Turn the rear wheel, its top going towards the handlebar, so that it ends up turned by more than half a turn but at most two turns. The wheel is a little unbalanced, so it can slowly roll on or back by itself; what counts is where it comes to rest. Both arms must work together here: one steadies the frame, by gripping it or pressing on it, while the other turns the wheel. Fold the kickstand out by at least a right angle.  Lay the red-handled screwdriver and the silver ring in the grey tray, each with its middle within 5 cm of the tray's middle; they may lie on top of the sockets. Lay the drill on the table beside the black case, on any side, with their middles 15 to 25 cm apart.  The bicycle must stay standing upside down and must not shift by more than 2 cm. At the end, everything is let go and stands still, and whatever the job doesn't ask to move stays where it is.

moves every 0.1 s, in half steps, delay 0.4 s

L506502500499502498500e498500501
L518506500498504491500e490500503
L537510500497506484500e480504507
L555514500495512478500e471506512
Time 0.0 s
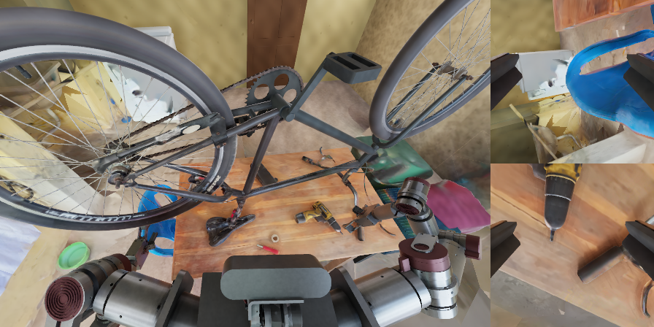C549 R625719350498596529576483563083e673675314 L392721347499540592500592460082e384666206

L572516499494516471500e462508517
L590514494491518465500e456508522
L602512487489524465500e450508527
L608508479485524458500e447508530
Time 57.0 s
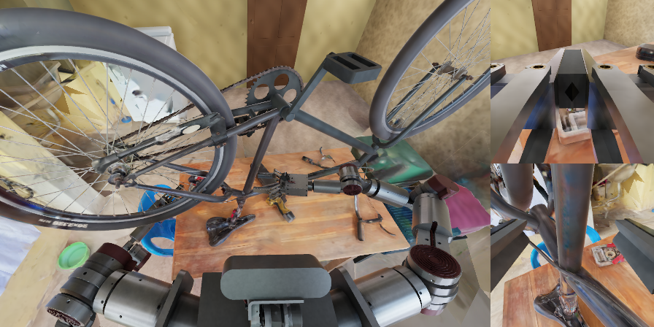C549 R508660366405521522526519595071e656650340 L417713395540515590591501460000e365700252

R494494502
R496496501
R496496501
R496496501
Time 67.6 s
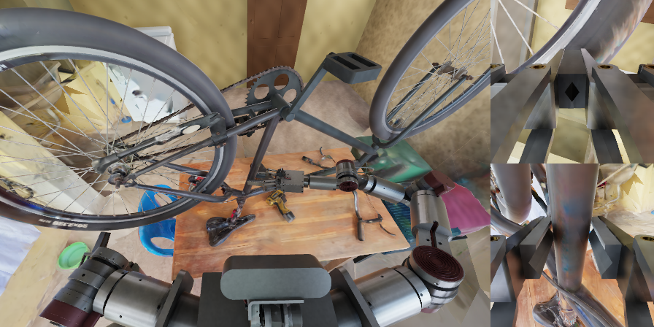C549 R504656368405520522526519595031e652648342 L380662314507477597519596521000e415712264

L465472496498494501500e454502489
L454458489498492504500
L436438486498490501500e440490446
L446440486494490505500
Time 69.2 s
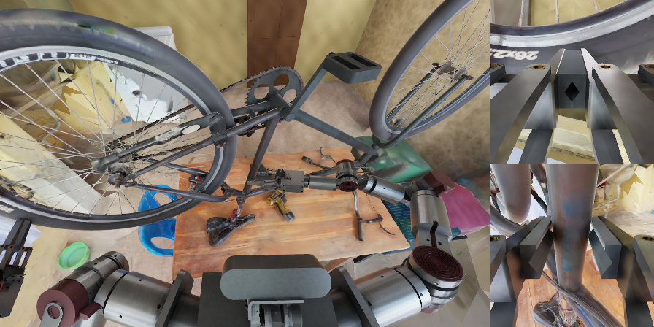C549 R504656368405520522526519595031e652648342 L350620307488484598513598518000e381694229

L499422508496496501500
L505422512496496501500
L506420510494496502500
L510422512494498502500
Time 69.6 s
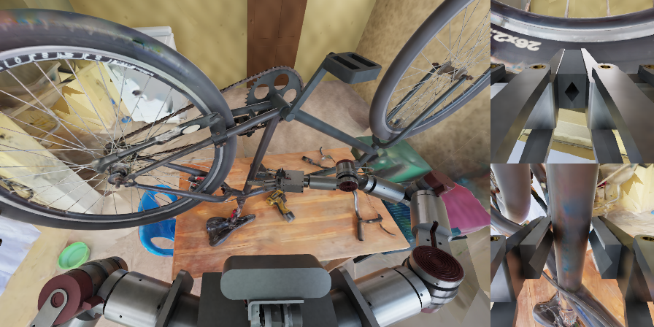C549 R504656368405520522526519595031e652648342 L347603307484486598511598516000e374677217

L515424514494498502500
L520424514
L524426519496498501500
L528428518496498501500
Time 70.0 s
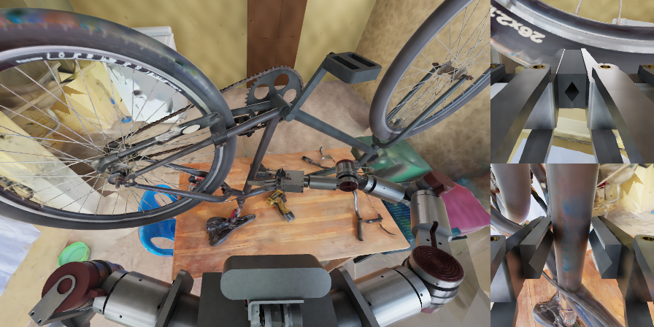C549 R504656368405520522526519595031e652648342 L347585308481488597510598514000e372658209

L532430520493498501500
L537432521493498501500
L539434522
L545436522
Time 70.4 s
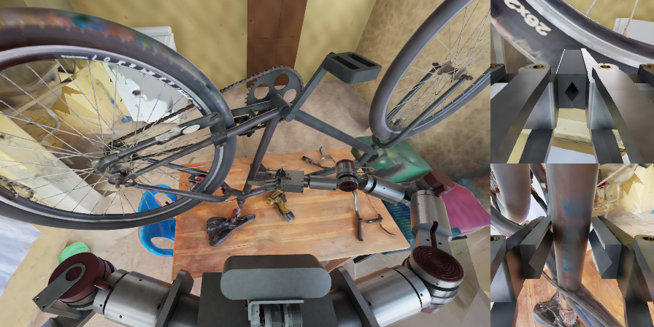C549 R504656368405520522526519595031e652648342 L351568310480489597509599513000e373639205

L548438522496500501500
L550442525
L553446526496500501500
L557450527496502501500
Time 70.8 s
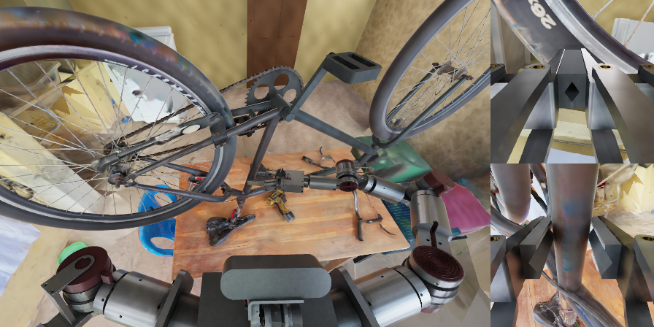C549 R504656368405520522526519595031e652648342 L359553314479491597509599511000e378621205

L559450529
L563454531496502501500
L564458529
L548474522
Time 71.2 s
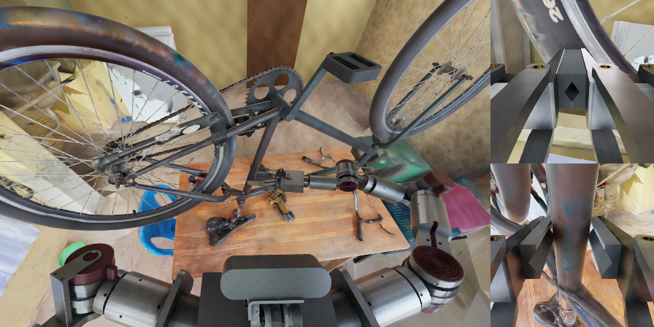C549 R504656368405520522526519595031e652648342 L370540318480493598509599509000e385606208

L531488515497502503500
L524490513
L523490515
L523490512
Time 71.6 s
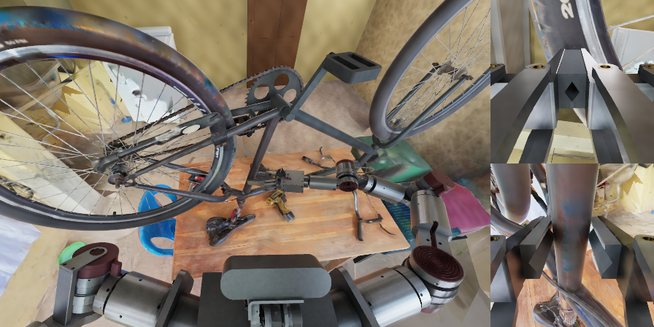C549 R504656368405520522526519595031e652648342 L384530324482495598509599507000e393594213

L522490510497500500500
L522490510
L523492512
L525494510498502501500
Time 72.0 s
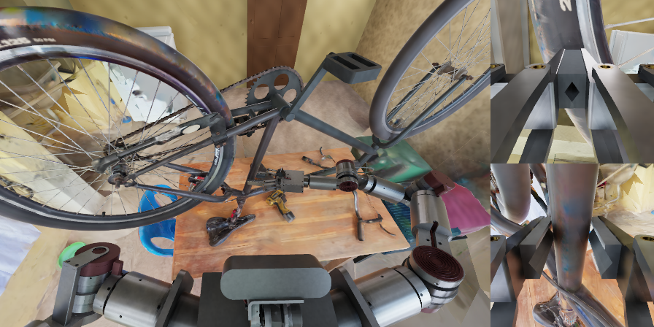C549 R504656368405520522526519595031e652648342 L389528325482496598508599506000e396591215

L525492510
L525492510
L522494510499502498500
L522494510
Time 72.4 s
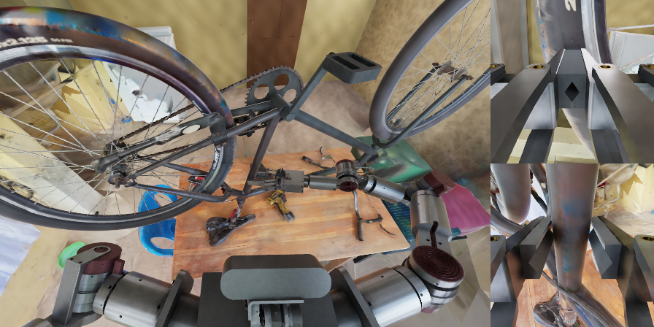C549 R504656368405520522526519595031e652648342 L394526327483496598508600505000e399588217

L525494510
L528496511498502501500
L528496511
L525494510
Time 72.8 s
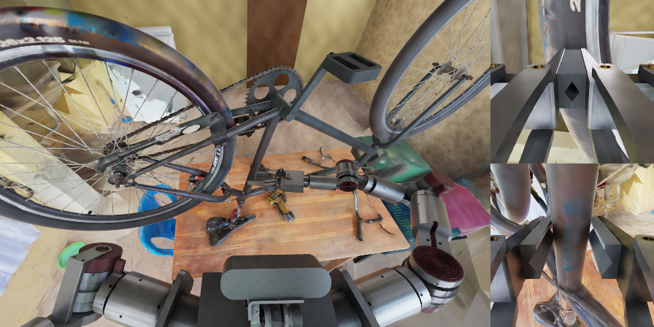C549 R504656368405520522526519595031e652648342 L399524329484497599508600504000e401586219

L522496510
L525498510498502501500
L526498512
L526498512499502498500
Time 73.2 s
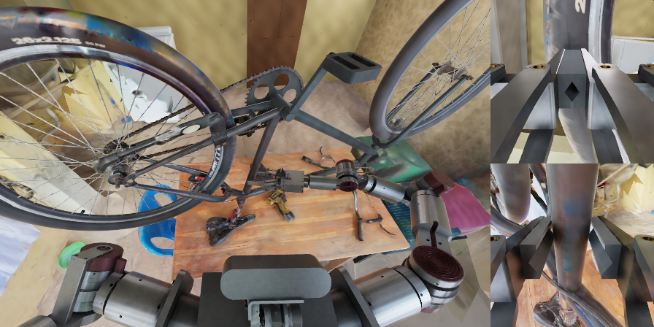C549 R504656368405520522526519595031e652648342 L404523331486497599508600504000e403584221

L528500511
L528500511498502501500
L523498509
L522500510499502498500
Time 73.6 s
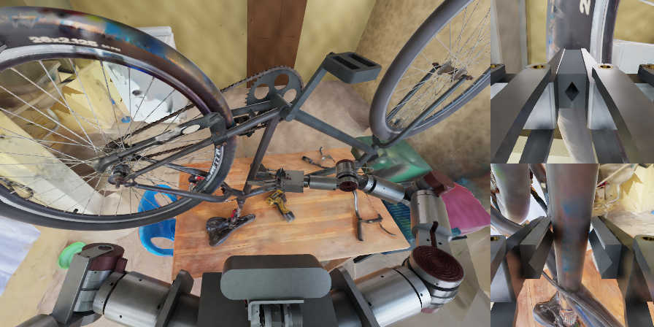C549 R504656368405520522526519595031e652648342 L409522332487498599508600503000e406582223

L525502510
L528502511498502501500
L528502511
L526502512500502500500
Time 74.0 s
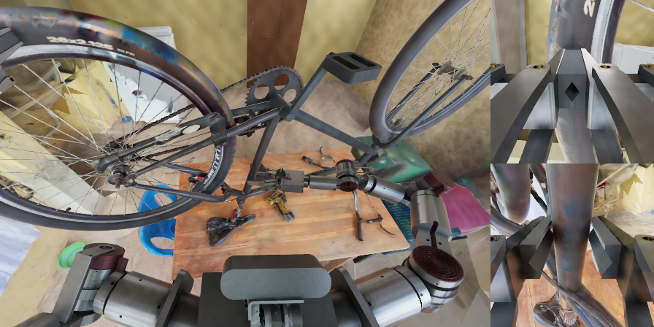C549 R504656368405520522526519595031e652648342 L415521334488498599508600503000e408581225

L522502510
L523504509498502501500
L526504509497504500500
L526506509
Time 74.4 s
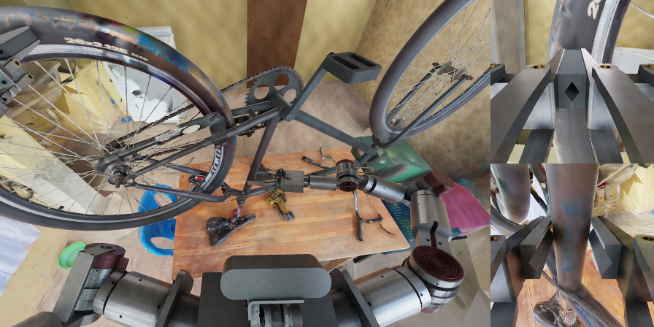C549 R504656368405520522526519595031e652648342 L420521336490499599508600502000e410580226

L526506512
L526504512500502500500
L523504509
L522506507498502501500
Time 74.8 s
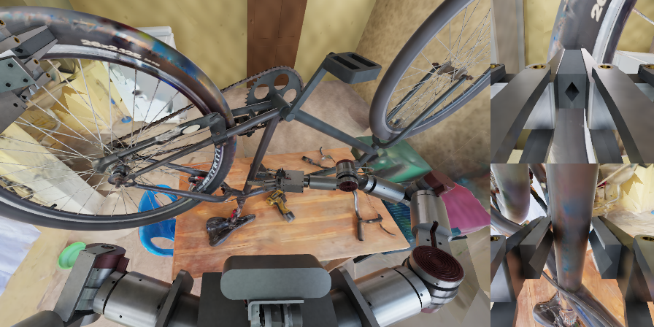C549 R504656368405520522526519595031e652648342 L425522338491499600508600501000e412579228

L525508510498504501500
L525508510
L526510509
L526508509500502500500
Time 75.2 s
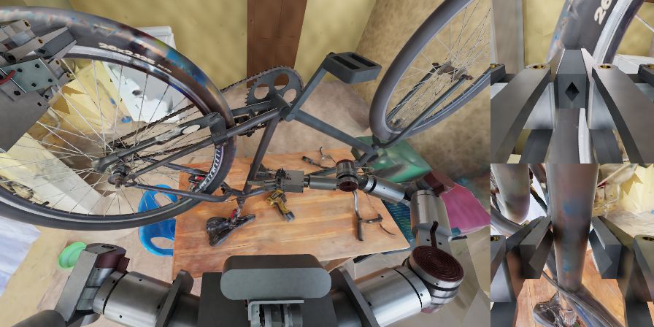C549 R504656368405520522526519595031e652648342 L431523340493500600508600501000e415579228

L523508512e495494504
L522510510498504501500e494494505
L525510510
L523510509499504498500
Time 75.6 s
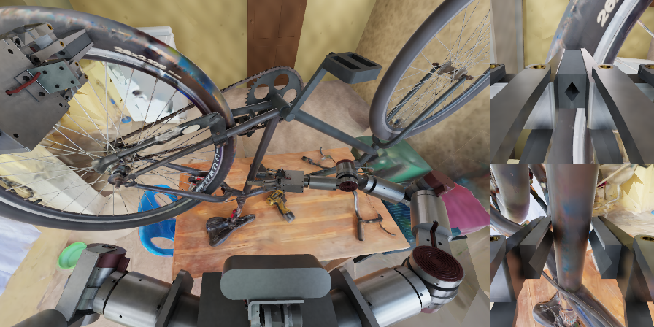C549 R504656368405520522526519595031e652648342 L436524341495500600508600501000e416579229

L523512509
L525512510
L522510507498502501500
L522512507498504501500e496498501
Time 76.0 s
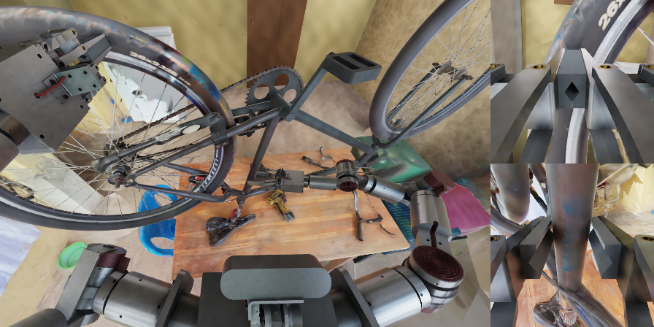C549 R504656368405520522526519595031e652648342 L442526343498500600508600500000e417578229

L522514507
L522514507500504500500
L523514509
L523514509500504500500
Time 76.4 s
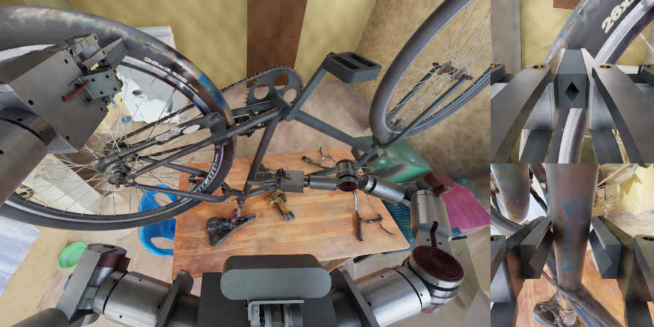C549 R504656368405520522526519595031e652648342 L447528344499501600507600499000e418578230

L519512507
L518512506
L521514506500502500500e494496502
L522518507498504501500e488494502
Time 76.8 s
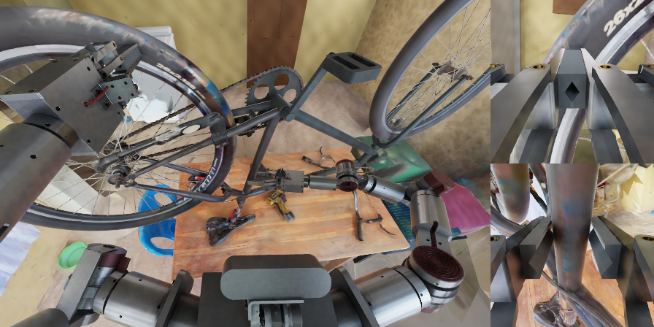C549 R504656368405520522526519595031e652648342 L452531346503501600508600499000e418579229

L522518507498504501500
L521516509499504498500
L519514507
L510486481500502500500
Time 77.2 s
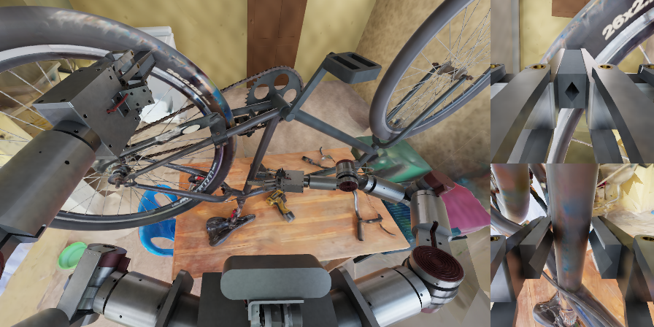C549 R504656368405520522526519595031e652648342 L456534347504501600507600499000e419579229

L506460455
L501452446
L500454448
L499474472
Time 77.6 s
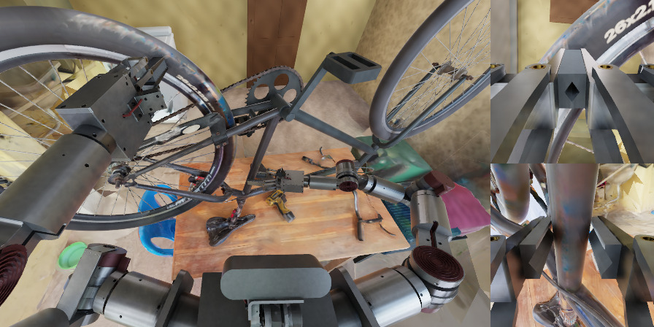C549 R504656368405520522526519595031e652648342 L460536348506502600507600498000e419578229

L500496497
L501502504
hold
hold
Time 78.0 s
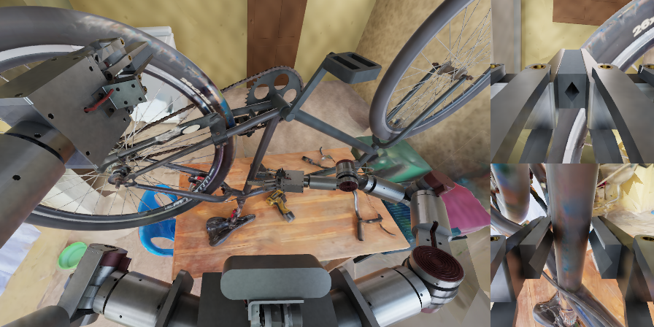C549 R504656368405520522526519595031e652648342 L459526337506501600508600498000e420577232

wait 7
L499506496e499504493
L497526487499498498500e496514480
L494552474496494495500e493526461
L489574462496492495500e489540447
L485590455499490498500e485552434
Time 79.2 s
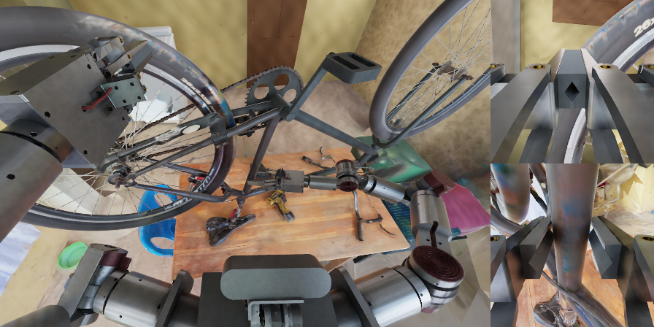C549 R504656368405520522526519595031e652648342 L459527338506502600507600498000e420577231

L477602454500486500500e484564429
L471606457503484500500e485570434
L463604460504484502500e485576436
L459594467505484503500e486574446
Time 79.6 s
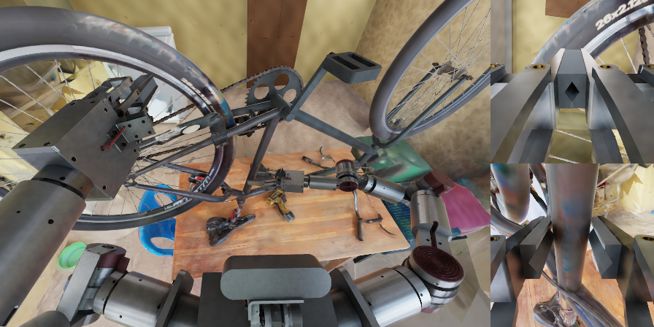C549 R504656368405520522526519595031e652648342 L458540333502505600511599495000e418583223

L459580477507486502500e489566457
L467558483507488502500e492552470
L478532490505492503500e496532483
L492512497e496514493
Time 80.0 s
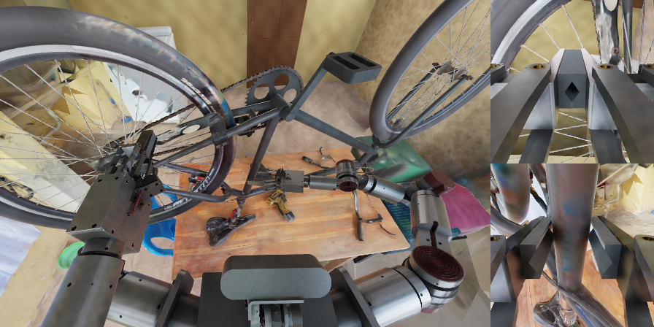C549 R504656368405520522526519595031e652648342 L452564325490505599512599496000e415597211

hold
hold
hold
hold
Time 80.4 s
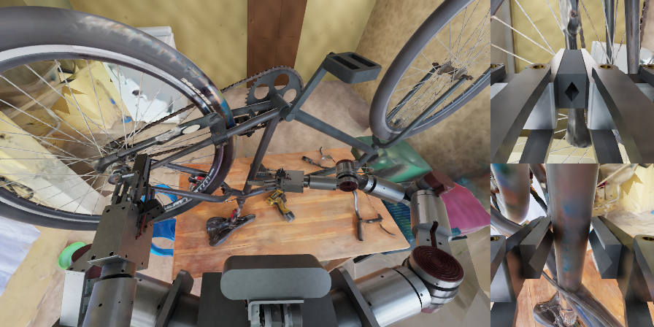C549 R504656368405520522526519595031e652648342 L446575322483501599510600501000e414606205

L498500510500500500516
L496498520500500500516
L495500522499500498528
L495502525499500498518e488476510
L496500527500502500517e488476510
L498502528498502501510
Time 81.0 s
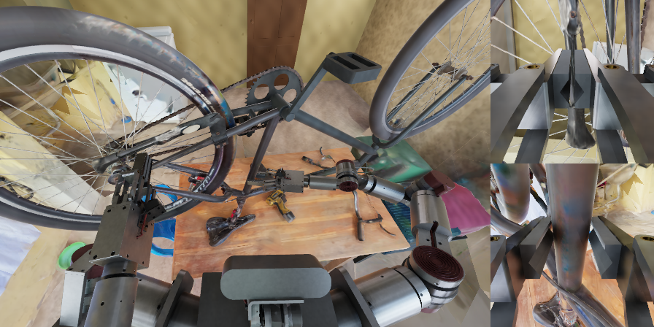C549 R504656368405520522526519595031e652648342 L446574323483500599510600502008e414606205

L496502520500500500506
L496500520
L495500525
L495502525
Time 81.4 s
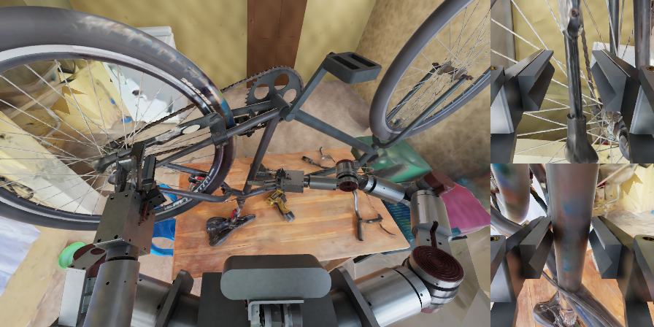C549 R504656368405520522526519595031e652648342 L445574328484500599510599502035e413602207

L498492513500502506500
L500484500499502511500e479480510
L500476494500504518500e472476511
L503470495500506524500
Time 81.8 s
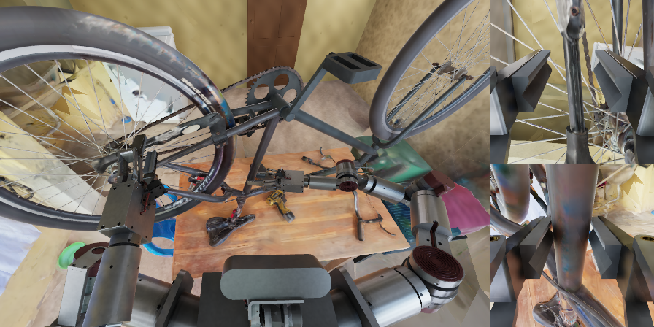C549 R504656368405520522526519595031e652648342 L444574333484500599510599502038e413600208

L505462493499506527500
L506458492499506530500
L510456494500506531500
L513456494502506533500
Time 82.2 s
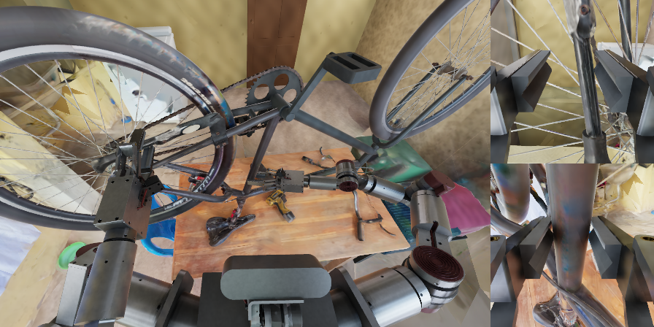C549 R504656368405520522526519595031e652648342 L444571333486499599499600501039e410597210

L516458494502506533500
L517458496502506533500
L519460497501506536500
L521460497501506536500
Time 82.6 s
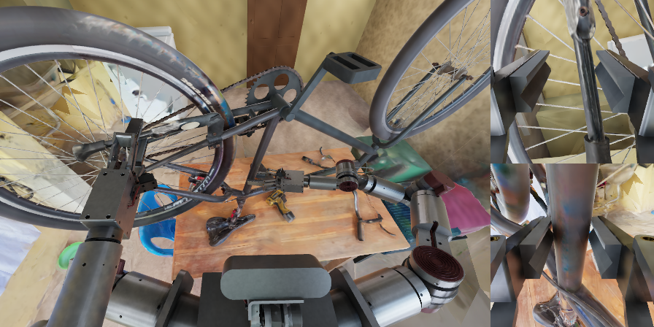C549 R504656368405520522526519595031e652648342 L446561332491495599472596502040e405592213

L524462500503506534500
L525462502504504536500
L528464502504504536500
L531466502504504536500
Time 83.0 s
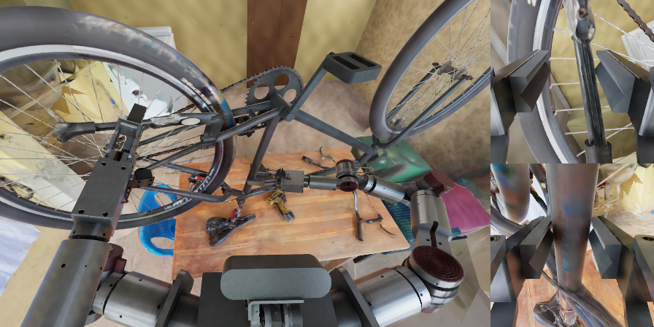C549 R504656368405520522526519595031e652648342 L449553330496493600450586505040e402588216

L532468504506504535500
L534470506504504533500
L536472506506504535500
L538474507506502535500
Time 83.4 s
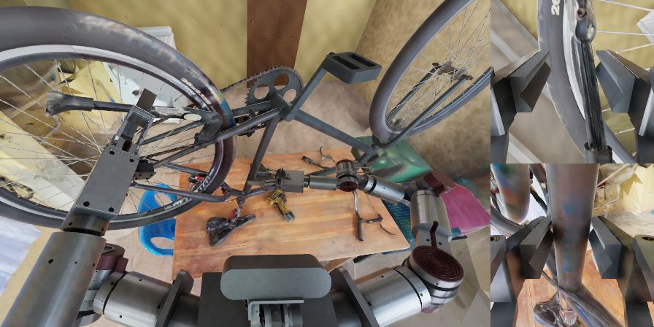C549 R504656368405520522526519595031e652648342 L455545330502489599428568509040e401583220

L532480507505502527500
L528486508504502520500
L526488506504502520500
L518492506502502514500
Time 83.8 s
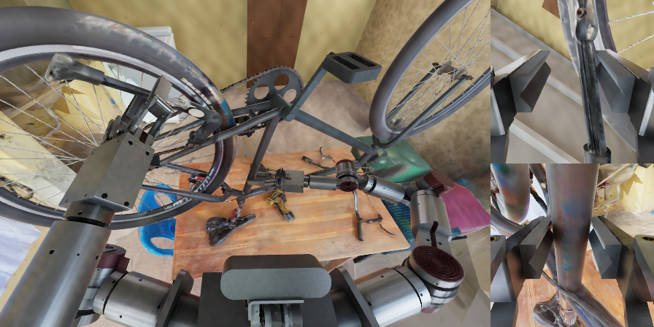C549 R504656368405520522526519595031e652648342 L462538331508486599412546513040e402579224

L518494506502502512500
L524490506504502517500
L526490506504502520500
L520494504503500513500
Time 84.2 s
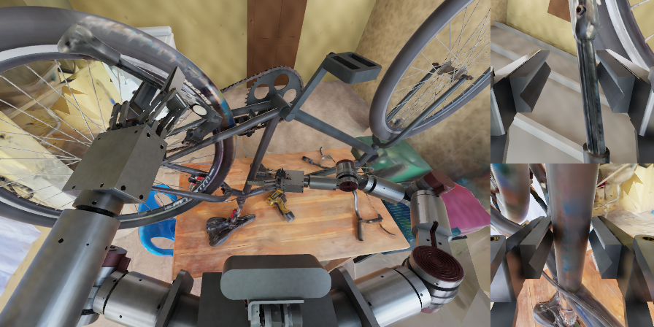C549 R504656368405520522526519595031e652648342 L468534332511485598406531516040e403577227

L520496504502500512500
L525494508504502517500
L528494508504502517500
L518496506503500510500
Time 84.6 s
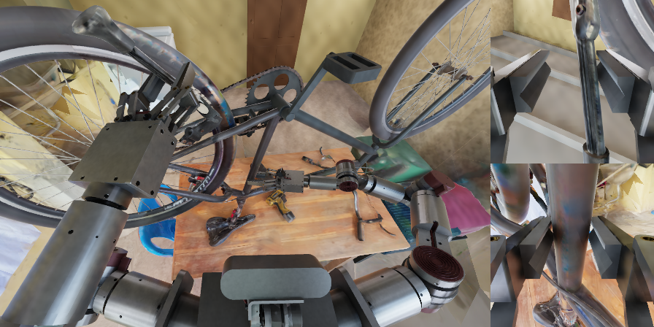C549 R504656368405520522526519595031e652648342 L472532333514484598403519517040e404575229

L519496507505502512500
L526496506504502517500
L528496508504502517500
L519500507502500512500
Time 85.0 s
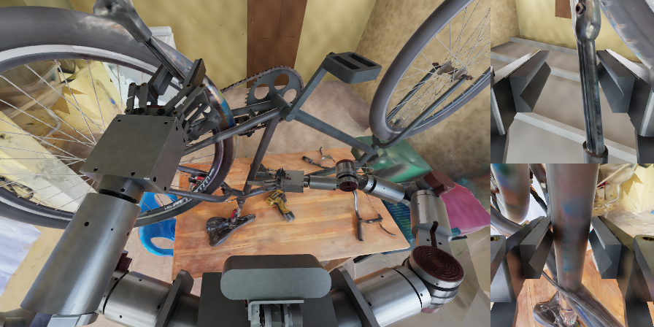C549 R504656368405520522526519595031e652648342 L476531334516482597402508518040e406574231

L519500507503500510500
L526500509506502516500
L529500509504502517500
L521500506503502510500
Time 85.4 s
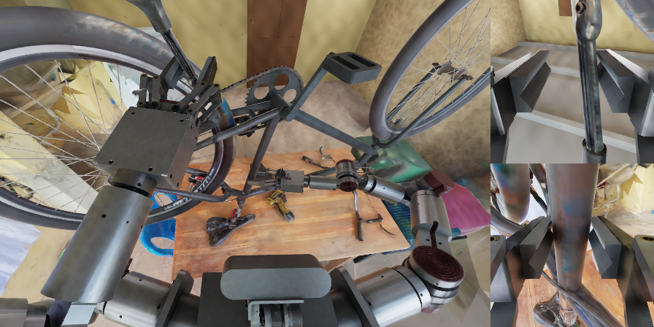C549 R504656368405520522526519595031e652648342 L481530336519481596402496519040e408573233

L521502506503502510500
L525502508505500515500
L521504509505500512500
L518504509503502510500
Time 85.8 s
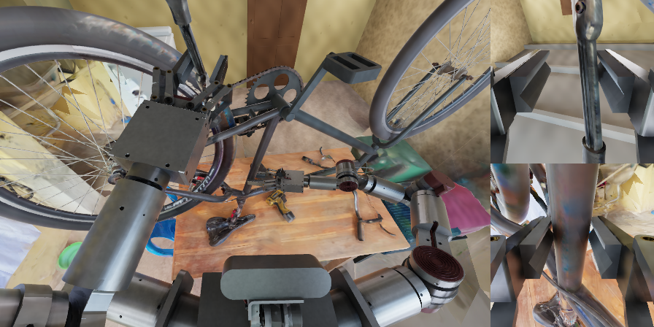C549 R504656368405520522526519595031e652648342 L486529337522479595403485520040e410572235

L518502506503502510500
L510498494
L502492480
L500488476
